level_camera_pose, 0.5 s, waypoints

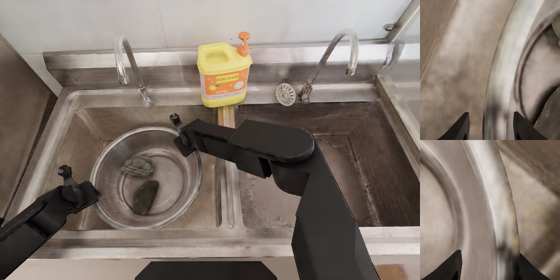R -95 735 392, -21 96 19, 78 4 63, 40. L -398 732 211, 5 94 33, 88 -20 43, 35. Camera 836, -2 87 50, 100 2 0
R476684348479596519578504563040 L400683303505594533588480543035

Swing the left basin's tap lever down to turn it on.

R479665348481594529581499558042 L408668300507589544592476533036
